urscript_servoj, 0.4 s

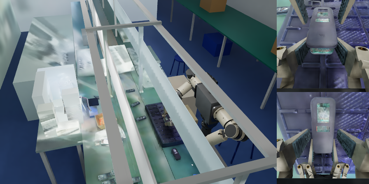R joints 161 -106 39 81 53 -123 -15, 348 -167 116, -1 6 -100, -100 -1 1, 53. L joints -127 -112 162 -75 -33 59 12, 348 -129 88, 1 -71 -70, -100 -2 0, 45. Camera 1052 1438 1777, -19 -77 -60, -97 24 0
servoj([2.8098, -1.8531, 0.6817, 1.4083, 0.9308, -2.1469, -0.2557]) # right
rq_move(76) # right
servoj([-2.2201, -1.9510, 2.8332, -1.3145, -0.5767, 1.0358, 0.2051]) # left
rq_move(102) # left

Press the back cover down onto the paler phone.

servoj([2.8416, -1.9056, 0.6521, 1.3452, 0.9279, -2.1435, -0.2394]) # right
rq_move(163) # right
rq_move(143) # left
